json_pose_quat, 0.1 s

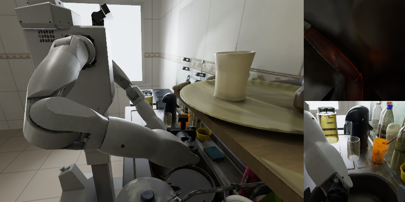R 482 -330 400, 13 99 -9, 99 -13 0, 89. L 399 -165 23, -30 0 -95, -92 27 29, 32. Camera 260 -955 784, 13 93 -34, 99 -14 0
{"right": {"position": [0.482, -0.330, 0.400], "rotation": [0.445, -0.555, -0.488, -0.507], "gripper": 0.089}, "left": {"position": [0.399, -0.165, 0.023], "rotation": [0.122, 0.599, -0.786, -0.091], "gripper": 0.032}}

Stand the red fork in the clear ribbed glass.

{"right": {"position": [0.482, -0.330, 0.401], "rotation": [0.444, -0.554, -0.489, -0.507], "gripper": 0.090}, "left": {"position": [0.396, -0.168, 0.018], "rotation": [0.121, 0.597, -0.788, -0.090], "gripper": 0.033}}
